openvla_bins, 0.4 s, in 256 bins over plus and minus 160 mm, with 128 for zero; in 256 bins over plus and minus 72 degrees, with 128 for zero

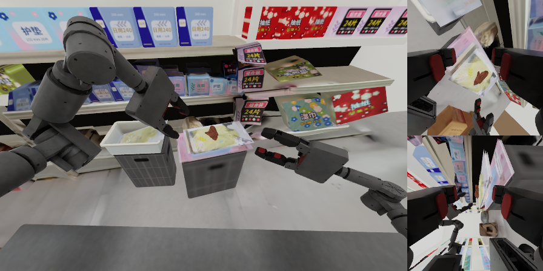R 281 34 667, -84 -34 42, 3 74 67, 106. L -119 -59 684, 24 29 93, 40 -90 18, 106. Base. Camera 1051, 0 -73 -68

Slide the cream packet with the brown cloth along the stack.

128 128 128 128 128 128 255 128 128 128 128 128 128 255 136 113 128
